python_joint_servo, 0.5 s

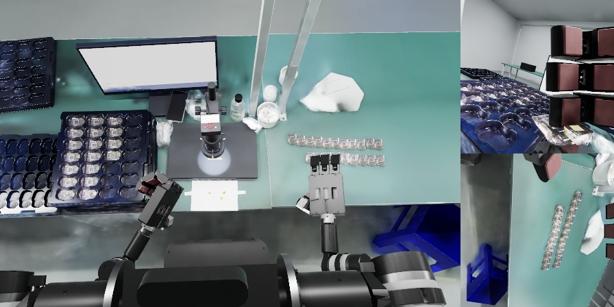R joints 79 -69 -106 -128 -42 37 33, 357 -387 259, 59 52 -62, 61 -78 -8, 102, tips -35 86 166, 28 196 216, 23 222 191, 24 241 161. L joints 90 77 129 106 82 -10 166, 401 216 261, 63 -18 -76, -78 -5 -63, 0, tips -14 -101 156, -23 -89 112, -30 -107 88, -29 -126 65. Camera 60 -48 1466, 34 -2 -94, -4 -100 1
right.servo_j([1.377, -1.208, -1.858, -2.230, -0.738, 0.654, 0.577])
right.gripper.move(0.102)
right.move_thumb(-0.035, 0.086, 0.166)
right.move_index(0.028, 0.196, 0.216)
right.move_middle(0.023, 0.222, 0.191)
right.move_ring(0.024, 0.241, 0.161)
left.servo_j([1.563, 1.352, 2.257, 1.849, 1.436, -0.167, 2.890])
left.gripper.move(0.000)
left.move_thumb(-0.014, -0.101, 0.156)
left.move_index(-0.023, -0.089, 0.112)
left.move_middle(-0.030, -0.107, 0.088)
left.move_ring(-0.029, -0.126, 0.065)

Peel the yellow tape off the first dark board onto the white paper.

right.servo_j([1.415, -1.130, -1.771, -2.230, -0.277, 0.588, 0.281])
right.move_middle(0.023, 0.222, 0.192)
left.servo_j([1.690, 1.515, 2.056, 1.795, 1.757, 0.182, 2.838])
left.move_thumb(-0.015, -0.101, 0.156)
